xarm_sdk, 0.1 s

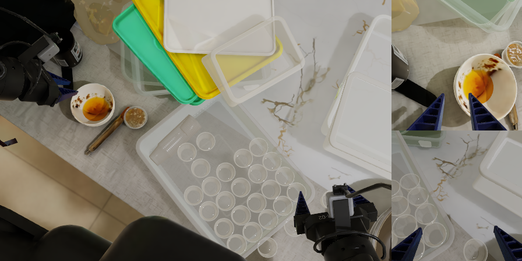R 350 -216 126, 67 41 -62, 58 -81 10, 91. L 324 391 75, 44 -41 -80, -41 -88 22, 33. Camera 147 -19 1065, 21 10 -97, 44 -90 0
right.set_servo_cartesian([349.5, -216.4, 125.9, 171.0, -51.4, 42.8])
right.set_gripper_position(744)
left.set_servo_cartesian([323.9, 391.1, 75.1, 164.3, -33.8, -16.0])
left.set_gripper_position(271)

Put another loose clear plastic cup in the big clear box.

right.set_servo_cartesian([325.5, -217.7, 111.7, 172.3, -45.0, 48.9])
right.set_gripper_position(446)
left.set_servo_cartesian([323.9, 391.0, 75.0, 164.3, -33.8, -16.0])
left.set_gripper_position(265)
